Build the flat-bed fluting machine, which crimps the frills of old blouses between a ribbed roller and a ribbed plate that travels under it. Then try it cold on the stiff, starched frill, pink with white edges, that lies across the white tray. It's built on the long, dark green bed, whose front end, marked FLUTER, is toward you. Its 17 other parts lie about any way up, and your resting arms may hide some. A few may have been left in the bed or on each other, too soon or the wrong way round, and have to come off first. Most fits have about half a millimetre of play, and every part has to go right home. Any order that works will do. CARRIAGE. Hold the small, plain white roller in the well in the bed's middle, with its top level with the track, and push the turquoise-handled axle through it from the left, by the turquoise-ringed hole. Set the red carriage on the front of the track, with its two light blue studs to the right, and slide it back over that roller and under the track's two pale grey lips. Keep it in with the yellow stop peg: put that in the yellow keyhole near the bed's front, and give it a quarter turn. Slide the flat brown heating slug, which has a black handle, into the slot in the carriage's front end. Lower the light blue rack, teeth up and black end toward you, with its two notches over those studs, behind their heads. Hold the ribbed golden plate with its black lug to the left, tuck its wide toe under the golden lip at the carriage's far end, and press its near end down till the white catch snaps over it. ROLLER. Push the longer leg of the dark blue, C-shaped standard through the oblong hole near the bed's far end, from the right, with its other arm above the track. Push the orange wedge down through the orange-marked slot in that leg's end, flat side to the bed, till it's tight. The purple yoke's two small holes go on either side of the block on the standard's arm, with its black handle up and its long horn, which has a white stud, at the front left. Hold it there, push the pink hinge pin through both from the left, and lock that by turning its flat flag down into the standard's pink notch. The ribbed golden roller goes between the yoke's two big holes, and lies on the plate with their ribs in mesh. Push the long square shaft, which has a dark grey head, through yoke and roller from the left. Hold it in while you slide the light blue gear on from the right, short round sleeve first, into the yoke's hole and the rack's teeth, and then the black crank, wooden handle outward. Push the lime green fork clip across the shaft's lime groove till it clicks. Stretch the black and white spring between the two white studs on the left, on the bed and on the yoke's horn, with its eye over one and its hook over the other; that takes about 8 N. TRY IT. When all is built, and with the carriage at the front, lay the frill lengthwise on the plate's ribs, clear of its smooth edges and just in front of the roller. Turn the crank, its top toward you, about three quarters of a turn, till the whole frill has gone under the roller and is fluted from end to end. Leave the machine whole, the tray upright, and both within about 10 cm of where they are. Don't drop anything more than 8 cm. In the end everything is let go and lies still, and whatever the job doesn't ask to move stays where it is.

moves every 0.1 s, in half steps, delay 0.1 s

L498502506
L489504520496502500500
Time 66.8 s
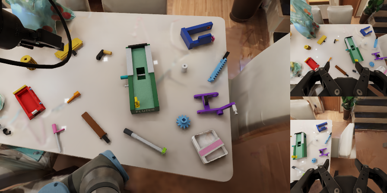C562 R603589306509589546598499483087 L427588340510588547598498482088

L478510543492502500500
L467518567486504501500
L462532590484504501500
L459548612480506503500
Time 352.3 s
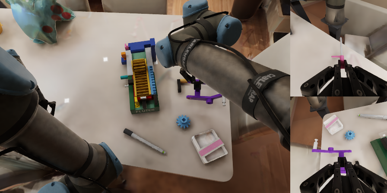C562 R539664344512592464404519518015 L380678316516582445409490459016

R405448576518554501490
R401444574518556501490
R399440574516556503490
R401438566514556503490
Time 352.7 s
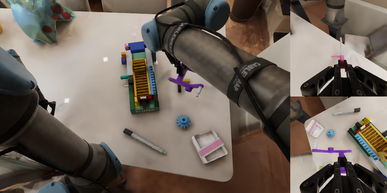C562 R523655358502596473415516550015 L380678316516582445409490459016

R405440562512552507490
R411442554508550506490
R420446546508546506490
R430450539506540506490
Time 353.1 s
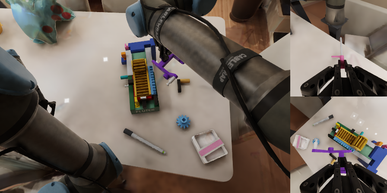C562 R506643369491598482436508576015 L380678316516582445409490459016

R443458529504534506490
R457470522502524506490
R471482513500516504490
R488494505500506500490
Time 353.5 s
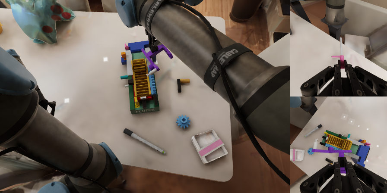C562 R494634375484598488455504589015 L380678316516582445409490459016

R496500504
R500504500
R500504502
hold
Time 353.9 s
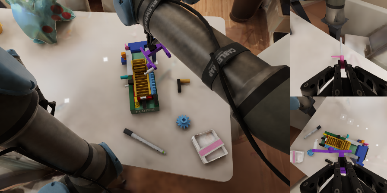C562 R493634376484598488457504590015 L380678316516582445409490459016

hold
R492506506500504502490
R469512521502516504490
R440518541502532508490
R419524556501544512490
R413528558499548514490
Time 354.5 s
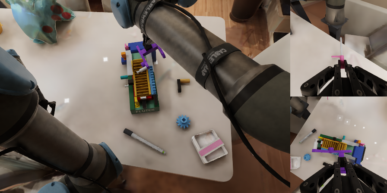C562 R487636381479597491468502595015 L380678316516582445409490459016

R422526549499542512490
R445518532498528508490
R473508515500512504490
R494502504
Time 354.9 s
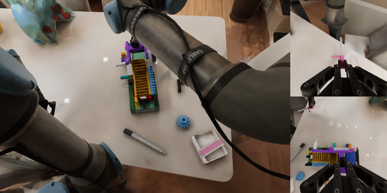C562 R475640388472596496490501600015 L380678316516582445409490459016

hold
hold
hold
L506500508504494502490
L521496531516482507490
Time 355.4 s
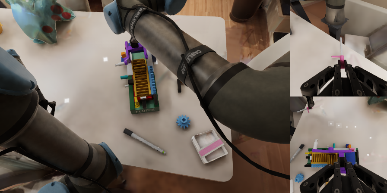C562 R474640389471596497491501600015 L380678316516582445409490459016

L543488566533464514490
L564474599547448516490
L577456622557436515490
L582436632562434507490
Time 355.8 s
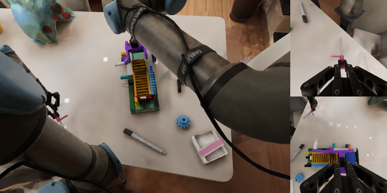C562 R474640389471596497491500600015 L388675329520593468423495437016

L582420626562438499490
L579412612556448493490
L566420585544462490490
L546444554528476491490
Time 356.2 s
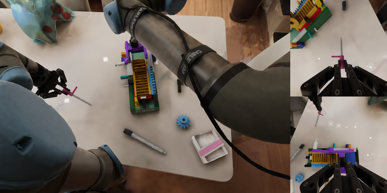C562 R474640389471596497491500600015 L401663348524597508448520417016

L521476521512490495490
L506496504
hold
hold
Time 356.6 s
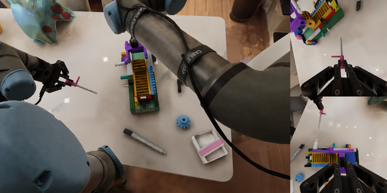C562 R474640389471596497491500600015 L407655355526594522458532415016

hold
L500502504
L501506518506496498490
L502510538510492496490
L505514558516488493490
L511518573518486491490
L516518583525486487490
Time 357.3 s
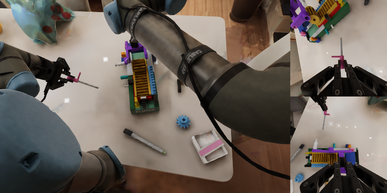C562 R474640389471596497491500600015 L407657362527591530463539416016

L524518589527484485490
L530516589527484481490
L538514586527486479490
L545510578529488477490
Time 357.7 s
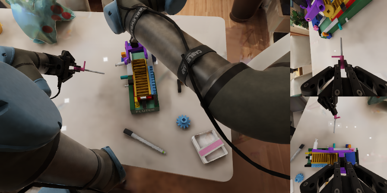C562 R474640389471596497491500600015 L410659376531584546474554420016

L551506568529490475490
L558502557527492473490
L562500545523496473490
L563498533521498475490
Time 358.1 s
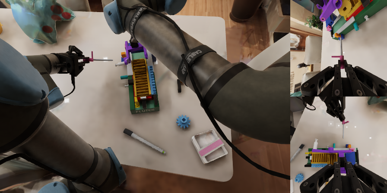C562 R474640389471596497491500600015 L420660391540566563490572431016

L561498521519500477490
L556496510517502479490
L548498504513504483490
L536498502509504486490
